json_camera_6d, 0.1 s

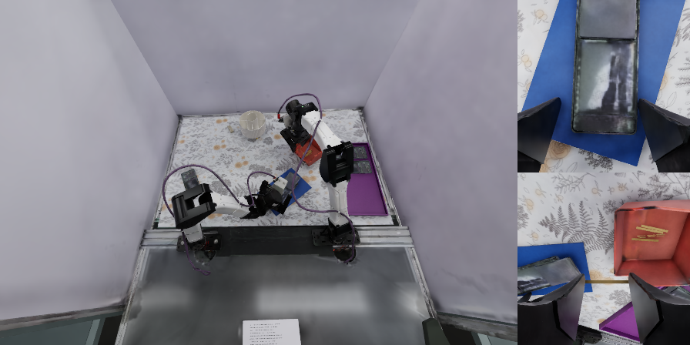R 186 -126 1000, -5 31 95, 82 -54 22, 51. L 88 121 990, 49 -29 82, 82 48 -32, 92. Camera 952, -6 -48 -87
{"right": {"position": [0.186, -0.126, 1.000], "rotation": [-0.577, -0.783, 0.231, 0.816, -0.536, 0.219], "gripper": 0.051}, "left": {"position": [0.088, 0.121, 0.990], "rotation": [0.298, -0.829, -0.472, 0.821, 0.475, -0.316], "gripper": 0.092}}

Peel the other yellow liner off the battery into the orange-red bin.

{"right": {"position": [0.245, -0.150, 1.021], "rotation": [-0.615, -0.753, 0.233, 0.786, -0.562, 0.259], "gripper": 0.047}, "left": {"position": [0.094, 0.113, 0.976], "rotation": [0.301, -0.818, -0.489, 0.806, 0.493, -0.328], "gripper": 0.093}}
